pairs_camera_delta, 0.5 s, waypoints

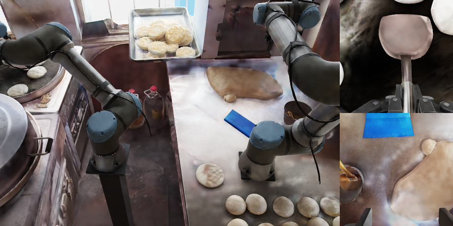R 469 -254 1371, -4 67 75, -64 -59 49, 86. L -926 -276 1693, -4 64 76, 77 50 -39, 17. Camera 1102, 0 -70 -71

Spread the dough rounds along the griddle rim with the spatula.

R: grip=+1 | L: position x=+48 y=-46 z=+39 rotation rx=+0.1 ry=-0.1 rz=+0.0 grip=-17
